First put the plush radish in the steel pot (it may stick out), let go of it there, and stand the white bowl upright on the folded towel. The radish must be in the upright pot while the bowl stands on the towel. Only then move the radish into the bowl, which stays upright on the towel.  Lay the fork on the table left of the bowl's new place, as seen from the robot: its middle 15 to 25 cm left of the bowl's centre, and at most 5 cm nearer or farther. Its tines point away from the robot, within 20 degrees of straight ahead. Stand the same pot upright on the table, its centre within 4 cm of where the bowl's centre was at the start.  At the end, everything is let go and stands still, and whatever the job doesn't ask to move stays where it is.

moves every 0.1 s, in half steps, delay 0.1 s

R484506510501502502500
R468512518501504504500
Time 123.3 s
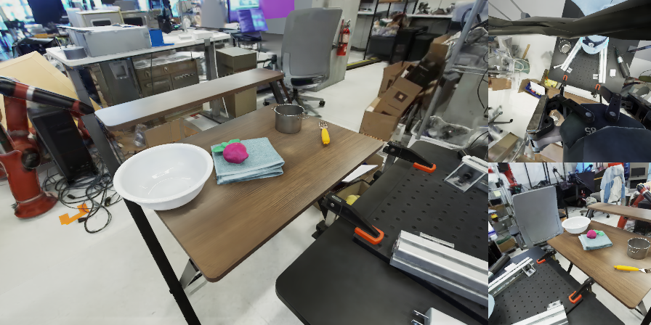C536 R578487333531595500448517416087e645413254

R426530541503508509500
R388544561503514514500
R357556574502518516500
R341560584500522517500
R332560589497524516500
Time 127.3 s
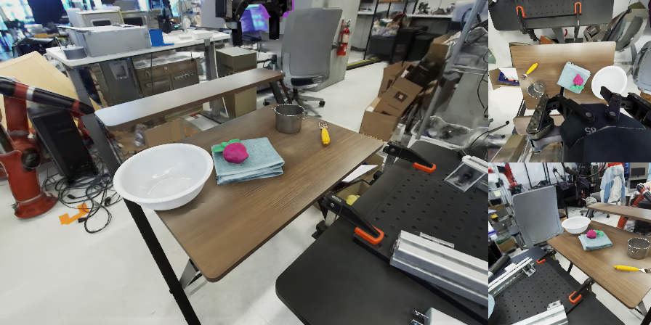C536 R505524374504600494422500437087e591414311

R426676550474508480500
R424676550474508480500
R428656549478506480500
R431638546481506483500
R443602537487504488500
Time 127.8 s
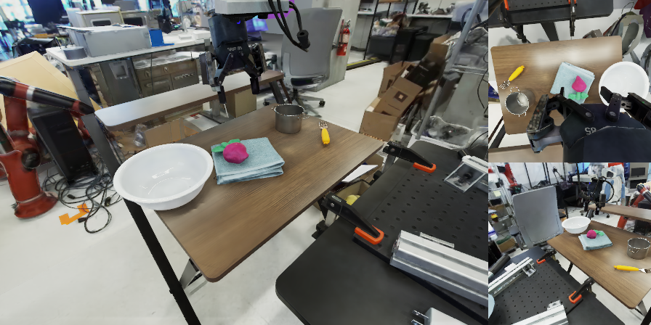C536 R496553379515596477419499441087e573435329

R453572529492504490500
R465540521498502494500
R474518516
R482506510
R487502507
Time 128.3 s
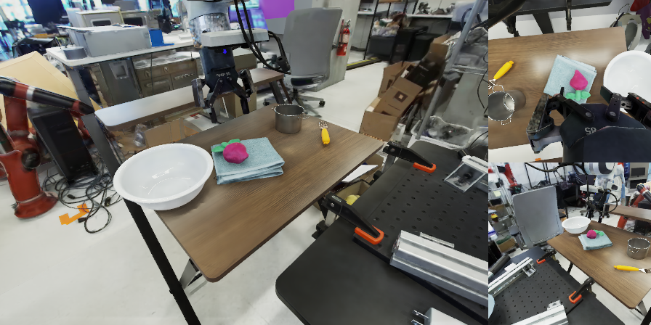C536 R490564383519594470418498443087e566452336

R491504505
R494506502
R496508501
R498508501
R498504501
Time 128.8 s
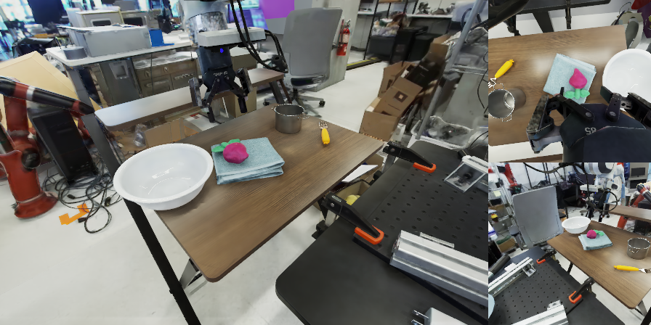C536 R489564383519594472418500443087e564454335

hold
hold
hold
hold
hold
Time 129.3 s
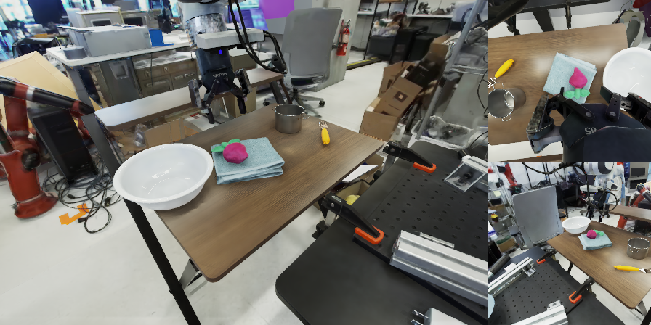C536 R489565384520594472418500443087e563455335

hold
R501514497497500499500
R502528495494500496500
R502558493489500493500
R499584490487500492500
R497596491489500493500
R495598491492500496500
R495578491
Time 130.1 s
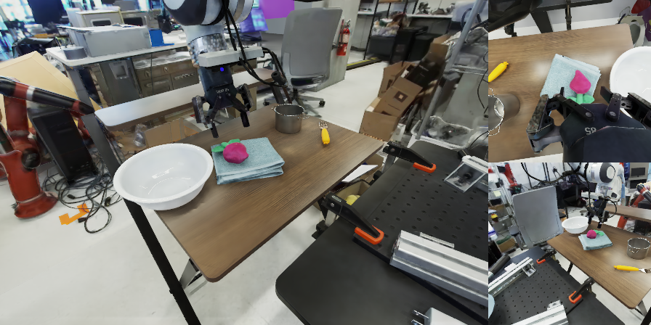C536 R491575381524591466418501443087e562463337

R497556492
R496534495
R497522497
R494514500
R492510503
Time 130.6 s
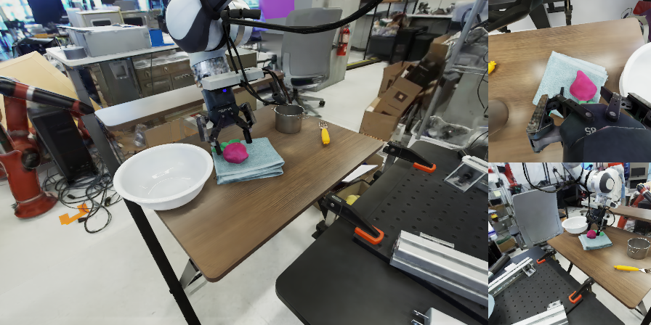C536 R492584379526590464417501444087e560470338

R494508502
R494508502
R494508502504498505460
R494508500504498505460
R497508499501498504460
R501504497501498502460
